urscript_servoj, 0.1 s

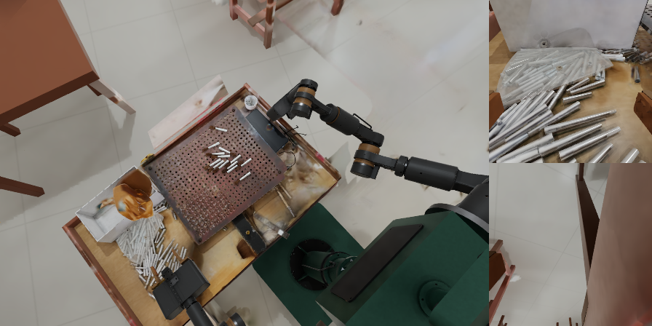R joints 151 -110 67 59 4 -107 29, 600 -210 18, 28 1 -96, -4 100 0, 72. L joints -67 -87 119 -152 33 64 -16, 436 428 76, 93 1 -36, 0 -100 -3, 72. Camera 316 202 1016, 20 -17 -96, -65 -76 0
servoj([2.6429, -1.9164, 1.1714, 1.0299, 0.0696, -1.8704, 0.5064]) # right
rq_move(0) # right
servoj([-1.1684, -1.5259, 2.0768, -2.6496, 0.5761, 1.1101, -0.2835]) # left
rq_move(0) # left

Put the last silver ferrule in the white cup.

servoj([2.7158, -1.9270, 1.2035, 0.9166, 0.1212, -1.9045, 0.5024]) # right
rq_move(3) # right
servoj([-1.1763, -1.5270, 2.0828, -2.6525, 0.5791, 1.1216, -0.2824]) # left
